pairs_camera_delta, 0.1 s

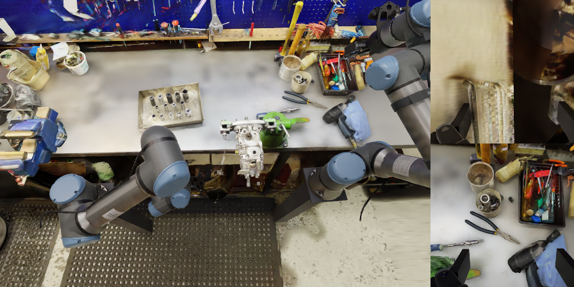R 525 -330 888, -2 -3 100, 100 -10 1, 88. L -153 138 1303, -1 -33 95, 2 95 33, 88. Camera 1069, -1 -44 -90

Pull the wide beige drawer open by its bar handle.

L: position x=+0 y=+4 z=-2
